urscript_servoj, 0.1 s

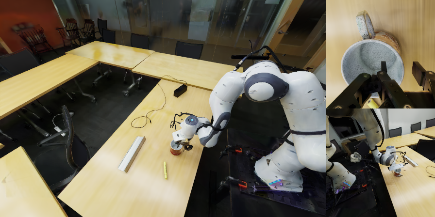R joints -20 42 6 -129 -43 174 -49, 513 -73 78, 10 -3 -99, -95 29 -11, 45. Camera 494 433 978, 21 -68 -70, -96 -28 -1
servoj([-0.3561, 0.7278, 0.1002, -2.2465, -0.7451, 3.0384, -0.8556])
rq_move(124)

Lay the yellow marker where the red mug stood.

servoj([-0.3767, 0.7181, 0.1182, -2.2539, -0.7384, 3.0227, -0.8700])
rq_move(69)
